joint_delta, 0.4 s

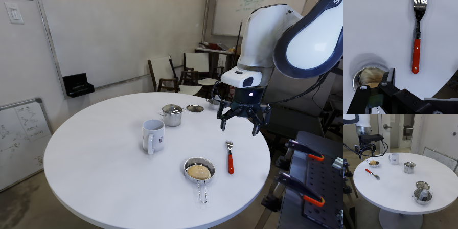R joints 2 -2 2 -164 -2 162 -107, 353 33 125, 0 0 -100, -91 -41 0, 88. Camera 246 530 424, 53 -71 -47, -79 -62 4

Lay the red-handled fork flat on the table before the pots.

done
